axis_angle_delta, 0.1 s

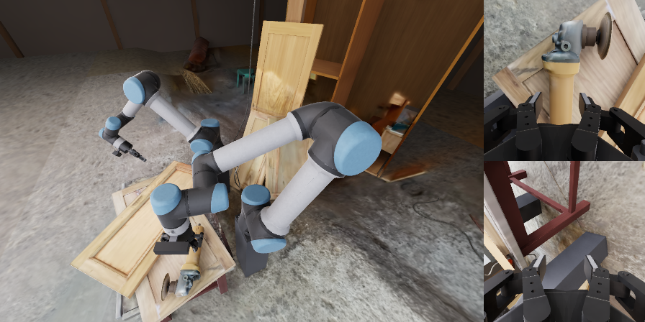R 460 -440 -11, -60 55 -59, 0 -73 -68, 47. L 306 382 169, 0 0 -100, 91 -41 0, 46. Camera 256 740 842, -31 -69 -66, -91 41 0

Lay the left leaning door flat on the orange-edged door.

right position: -8.3 -8.6 -3.3; rotation: -0.24 0.80 -0.54 9.9; gripper: 4.7
left position: 0.0 0.0 0.0; gripper: 4.6
